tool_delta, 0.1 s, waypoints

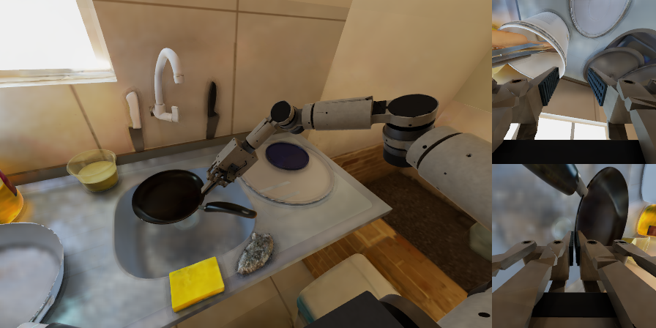R -82 447 422, -60 79 -12, -77 -62 -17, 2. L -833 195 -80, -31 86 40, -68 9 -73, 41. Base. Head -24 39. Camera 484, 5 63 78, 100 -8 0

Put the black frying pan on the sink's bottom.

R499470563500501499498 L500500500500501500501 E502500
